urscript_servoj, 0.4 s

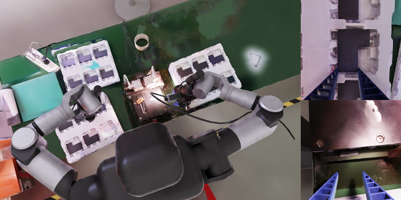R joints -13 -80 32 -121 -87 54 -144, 248 -230 75, 3 48 -88, 100 -7 -1, 45. L joints -80 57 -83 -105 77 90 -78, 333 241 103, -5 37 -93, 99 13 0, 38. Camera 132 -55 1176, 14 -5 -99, -34 -94 0
servoj([-0.2305, -1.4043, 0.5539, -2.1193, -1.5133, 0.9373, -2.5095]) # right
rq_move(143) # right
servoj([-1.3929, 0.9996, -1.4558, -1.8349, 1.3451, 1.5655, -1.3632]) # left
rq_move(162) # left

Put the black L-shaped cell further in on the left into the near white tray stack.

rq_move(144) # right
servoj([-1.3816, 0.9900, -1.4633, -1.8219, 1.3326, 1.5538, -1.3614]) # left
rq_move(191) # left
